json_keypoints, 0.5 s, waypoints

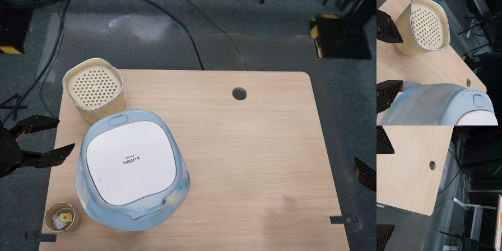R 375 -461 212, 76 28 -59, 35 -94 1, 108. L 431 240 163, 51 -58 -64, -81 -57 -13, 64. Camera 145 1 855, 41 -7 -91, -3 -100 7
{"right": {"points": [283.9, -494.1, 283.2, 352.3, -400.9, 211.7, 397.2, -520.5, 212.9]}, "left": {"points": [370.2, 309.7, 239.2, 397.2, 216.1, 157.6, 465.2, 263.7, 168.4]}}

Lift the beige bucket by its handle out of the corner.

{"left": {"points": [426.0, 255.4, 255.5, 465.9, 171.2, 171.8, 521.3, 214.9, 185.1]}}
